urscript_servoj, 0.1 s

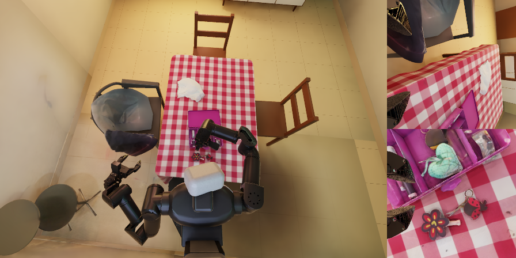R joints -79 -16 87 -85 70 -82 36, 378 -15 90, 2 6 -100, -90 44 1, 40. L joints 32 8 60 -140 1 45 -77, 273 442 204, 75 -32 -57, -38 -92 1, 92. Camera 74 45 1368, 33 -1 -94, -1 -100 1
servoj([-1.3738, -0.2811, 1.5179, -1.4753, 1.2163, -1.4358, 0.6366]) # right
rq_move(145) # right
servoj([0.5599, 0.1396, 1.0399, -2.4356, 0.0124, 0.7916, -1.3364]) # left
rq_move(0) # left

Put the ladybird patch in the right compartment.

servoj([-1.3176, -0.5380, 1.6284, -1.6887, 0.6522, -1.0620, 1.2060]) # right
rq_move(147) # right
